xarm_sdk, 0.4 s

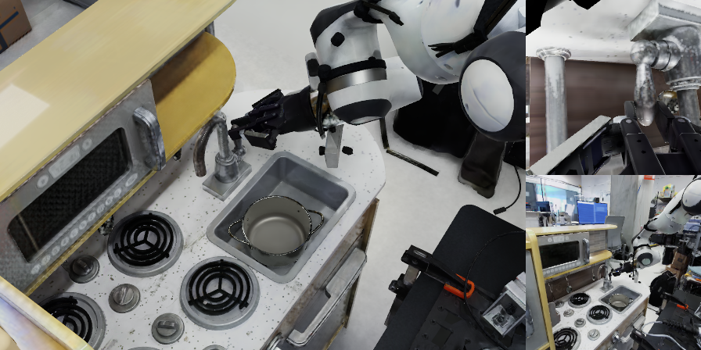R 765 -206 98, 76 42 -50, -44 89 8, 21. Camera 245 409 997, 37 -49 -79, -80 -60 0
arm.set_servo_cartesian([765.2, -206.2, 98.1, 170.4, 59.7, -161.9])
arm.set_gripper_position(214)

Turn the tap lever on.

arm.set_servo_cartesian([756.2, -206.8, 98.3, 169.6, 59.5, -163.0])
arm.set_gripper_position(365)
